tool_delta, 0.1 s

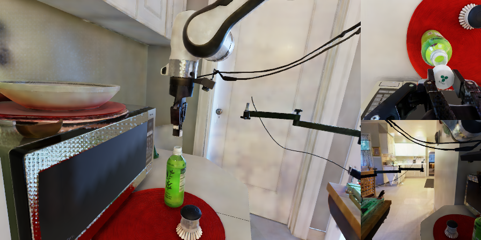R 3 165 594, -2 100 1, -21 1 -98, 29. Camera 428, 2 21 98, 100 -7 0

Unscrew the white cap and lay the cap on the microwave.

R459479440501493488471
